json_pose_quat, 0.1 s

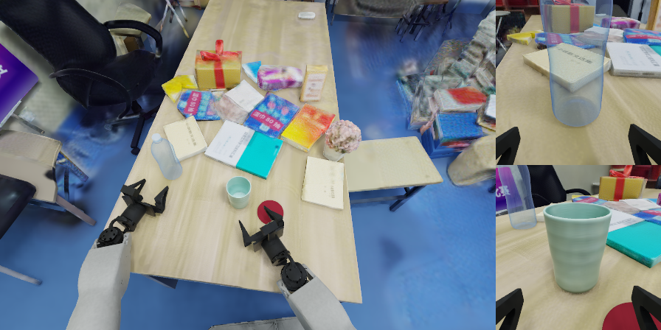R 455 14 63, 90 42 -8, 43 -91 1, 89. L 598 341 60, 90 -42 -12, -42 -91 0, 89. Base. Head -5 56. Camera 164 55 799, 55 -5 -83, -9 -100 0
{"right": {"position": [0.455, 0.014, 0.063], "rotation": [0.145, -0.715, -0.163, -0.664], "gripper": 0.089}, "left": {"position": [0.598, 0.341, 0.060], "rotation": [0.143, 0.731, -0.161, 0.647], "gripper": 0.089}, "base": [0.000, 0.000, 0.000], "head": [-0.088, 0.984]}

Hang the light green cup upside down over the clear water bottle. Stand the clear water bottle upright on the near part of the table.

{"right": {"position": [0.483, 0.022, 0.061], "rotation": [0.144, -0.716, -0.161, -0.664]}, "left": {"position": [0.621, 0.327, 0.055], "rotation": [0.146, 0.727, -0.160, 0.652]}, "base": [0.000, 0.000, -0.001]}
